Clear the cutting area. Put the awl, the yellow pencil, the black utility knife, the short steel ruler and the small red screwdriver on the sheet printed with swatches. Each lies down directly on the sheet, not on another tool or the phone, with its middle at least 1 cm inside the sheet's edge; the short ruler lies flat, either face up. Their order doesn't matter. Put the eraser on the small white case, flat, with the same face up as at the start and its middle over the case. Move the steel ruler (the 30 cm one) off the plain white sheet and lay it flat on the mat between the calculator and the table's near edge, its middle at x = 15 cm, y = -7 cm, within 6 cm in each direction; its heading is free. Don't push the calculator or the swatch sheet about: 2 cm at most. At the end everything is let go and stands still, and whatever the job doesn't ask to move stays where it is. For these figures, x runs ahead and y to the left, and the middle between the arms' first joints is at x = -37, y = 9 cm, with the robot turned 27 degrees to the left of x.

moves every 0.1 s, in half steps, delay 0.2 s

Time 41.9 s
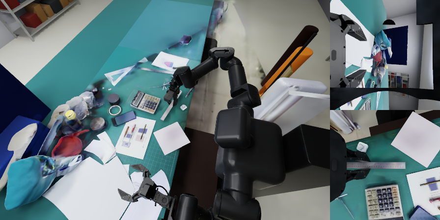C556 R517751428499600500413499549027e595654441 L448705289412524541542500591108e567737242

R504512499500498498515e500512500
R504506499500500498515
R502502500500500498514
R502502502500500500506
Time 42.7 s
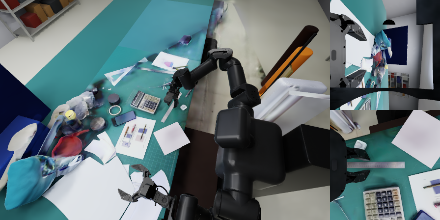C556 R517755428499600500412499548041e594655441 L448705289412524541542500591108e567737242

R507470505
R511438511
R539432550500506502500
R571444582500510502500
R593474597498512502495
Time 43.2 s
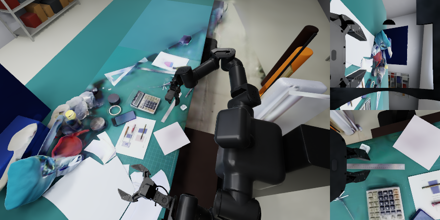C556 R521748431501600501412501547041e600657441 L448705289412524541542500591108e567737242

R593490597499512504495
R596500603498514502500e600530465
R600502606498514502500e585502467
R591502597500510500500
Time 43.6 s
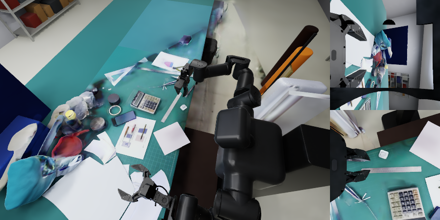C556 R538743449500600500415500552038e623670437 L448705289412524541542500591108e567737242

R583504582500510500500
R553506556502506500500
R535512538e515484494
R514508518e504482501
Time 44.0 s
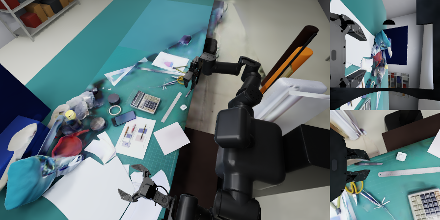C556 R554743466500600500418500557037e635671432 L448705289412524541542500591108e567737242

R509502509
hold
hold
hold
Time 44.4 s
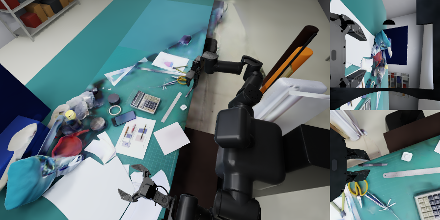C556 R558745469500600500418500558037e637669431 L448705289412524541542500591108e567737242

R495522489500498500500
R493546475500494500500
R499554476
R502546488
R501532496
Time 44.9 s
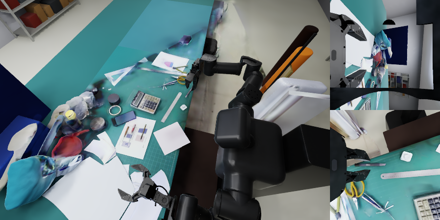C556 R556750467500600501417499556037e636669431 L448705289412524541542500591108e567737242

R502524498
R502512502500500500492
R502506502500500500492
R500502502500500500465e498490502
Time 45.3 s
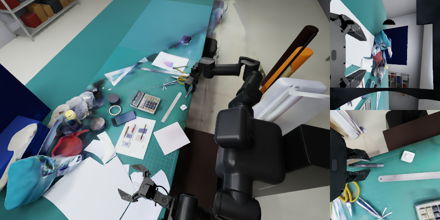C556 R556756466500600500417500555036e636669432 L448705289412524541542500591108e567737242

R502504500500500500469e498490502
R502502502500500500478
R502502502500500500486
R502502500500502500486
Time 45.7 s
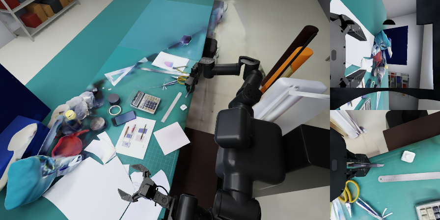C556 R556756466500600500417500555015e635668432 L448705289412524541542500591108e567737242

R502500500500502500486
R495468495
R489434489500498500490
R446428458500494502490
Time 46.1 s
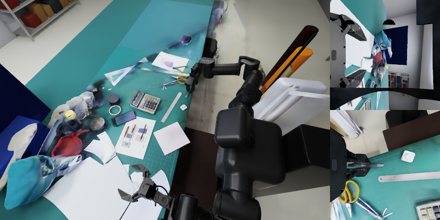C556 R557755465500600500417500556015e635668432 L448705289412524541542500591108e567737242

R412440429500492502490
R391466403500488502490e424470538
R389482401502488502490e406466538
R394496399502486500490
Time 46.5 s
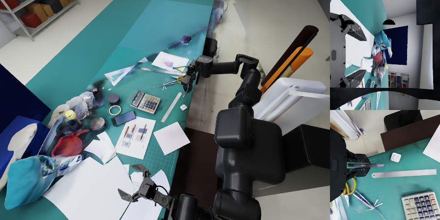C556 R546744456500600499415501553015e629666435 L448705289412524541542500591108e567737242

R394498397500486500490
R394498399500488500490
R393496401500488500490
R393496401502486500490
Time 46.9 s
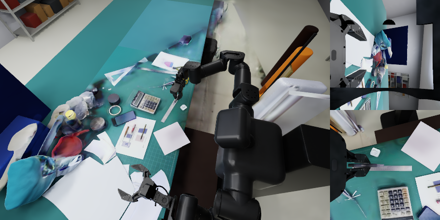C556 R525744436500600500412500547015e608661440 L448705289412524541542500591108e567737242

R391496403502486502490
R393498401500488502490e369518470
R393496401500488500490e376530459
R396502394498488498490
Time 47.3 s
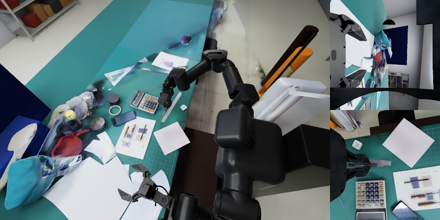C556 R506743418500600500408500540015e585657440 L448705289412524541542500591108e567737242

R396502396500488500490
R394498399500490500490
R394498397500490500490
R394500399500490500490e403524405
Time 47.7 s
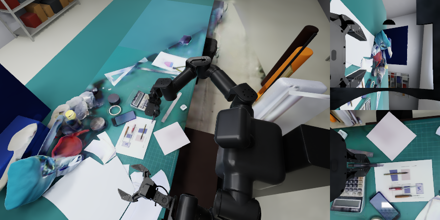C556 R485743399500600500405500533015e560661430 L448705289412524541542500591108e567737242

R394504399500490500490e410528397
R412526410498494500490
R426538425498494500490
R459544461
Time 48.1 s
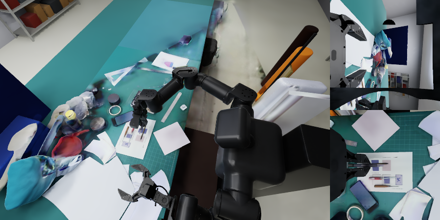C556 R464744380500600501403500526015e540665412 L448705289412524541542500591108e567737242

R482542482
R496532499
R500524498
R500510500500500500515
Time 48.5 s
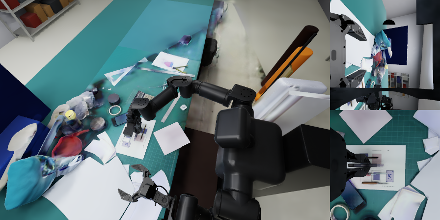C556 R455752370500600500403500523015e533670399 L448705289412524541542500591108e567737242

R498502500500500500515
R498498498500500502513
R498498498500500502506
hold
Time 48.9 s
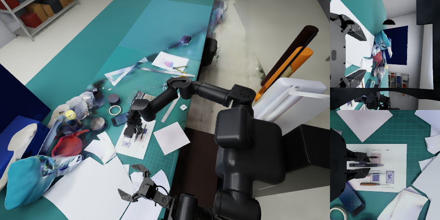C556 R455755370500600500403500523025e533671398 L448705289412524541542500591108e567737242

hold
hold
R500460500500500500511
R502420500500500500511
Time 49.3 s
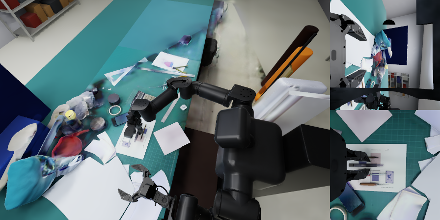C556 R454755370500600500403500523028e533671399 L448705289412524541542500591108e567737242

R523382491500500502540
R546368484500500502540
R554396479500498502540
R548428482500498502540
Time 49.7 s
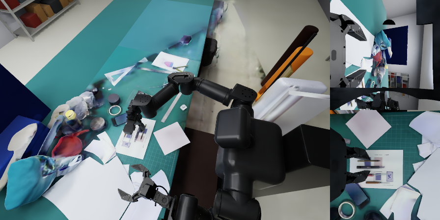C556 R459739369501600500403501524053e534664402 L448705289412524541542500591108e567737242

R531468490500498500535
R510486497500498502524
R502498500500500500512
hold
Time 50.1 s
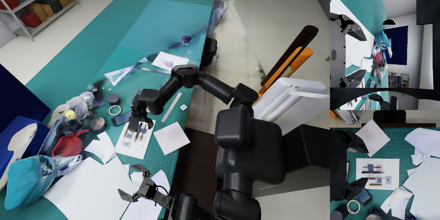C556 R466727366500600500403500524100e536657407 L448705289412524541542500591108e567737242

hold
hold
hold
hold
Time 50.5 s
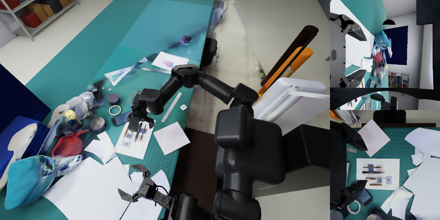C556 R466727366500600500403500524109e537657407 L448705289412524541542500591108e567737242

hold
hold
hold
hold
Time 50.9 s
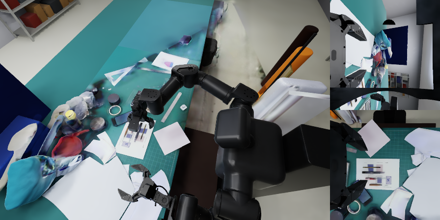C556 R466727366500600500403500524109e537656407 L448705289412524541542500591108e567737242

hold
hold
hold
hold
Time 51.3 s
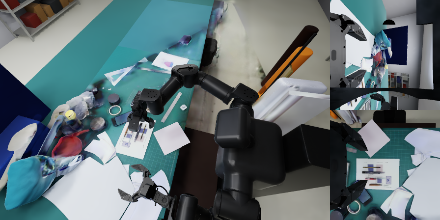C556 R466727366500600500403500524109e537656407 L448705289412524541542500591108e567737242

hold
hold
hold
hold
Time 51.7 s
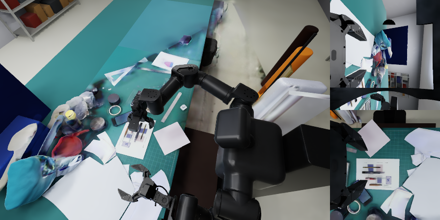C556 R466727366500600500403500524109e537656407 L448705289412524541542500591108e567737242

done
